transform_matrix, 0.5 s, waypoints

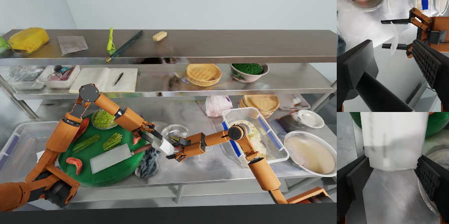R 425 -34 154, 16 68 -71, 97 -25 -1, 51. L 439 33 247, -15 -69 -71, -16 -69 71, 52. Base. Camera 58 1 853, 66 -4 -75, -3 -100 2
right matrix: 0.183 0.969 0.165 0.425 0.691 -0.246 0.680 -0.034 0.700 -0.011 -0.714 0.154; gripper: 0.051
left matrix: 0.976 -0.158 -0.152 0.439 -0.219 -0.688 -0.691 0.033 0.005 0.708 -0.706 0.247; gripper: 0.052
base: 0.000 0.000 0.000

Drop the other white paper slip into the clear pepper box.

right matrix: 0.151 0.976 0.158 0.425 0.684 -0.218 0.696 -0.030 0.714 0.003 -0.700 0.157; gripper: 0.040
left matrix: 0.977 -0.155 -0.148 0.431 -0.214 -0.690 -0.691 -0.001 0.004 0.707 -0.708 0.212; gripper: 0.053
base: 0.000 0.000 -0.001
